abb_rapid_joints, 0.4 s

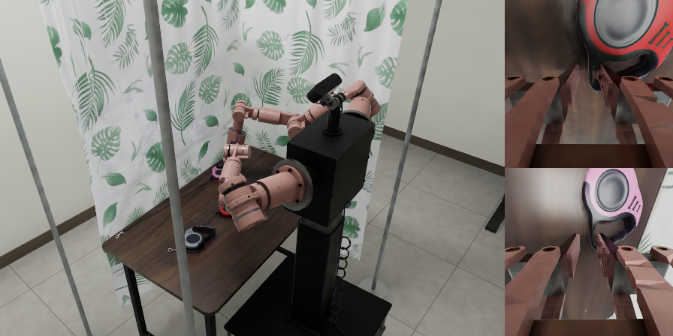R joints -35 110 -92 47 -6 -90 112, 569 -231 70, 17 2 -98, 97 14 17, 21. L joints -129 -125 127 -57 -12 87 -158, 369 -25 33, 1 -23 -97, 100 5 -1, 24. Camera -590 1210 1295, 48 -67 -56, -81 -58 0
T_ROB_R: MoveAbsJ [-35.1,110.2,-91.7,46.6,-6.3,-89.6,111.8], vmax, fine, tool0;
T_ROB_R: g_MoveTo 21.3;
T_ROB_L: MoveAbsJ [-129.4,-124.6,127.2,-57.4,-11.8,87.3,-158.0], vmax, fine, tool0;
T_ROB_L: g_MoveTo 23.9;

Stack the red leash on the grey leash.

T_ROB_R: MoveAbsJ [-35.2,110.3,-91.7,46.8,-6.3,-89.8,111.7], vmax, fine, tool0;
T_ROB_R: g_MoveTo 22.6;
T_ROB_L: MoveAbsJ [-129.1,-124.7,127.5,-57.1,-11.5,86.6,-157.9], vmax, fine, tool0;
T_ROB_L: g_MoveTo 23.5;
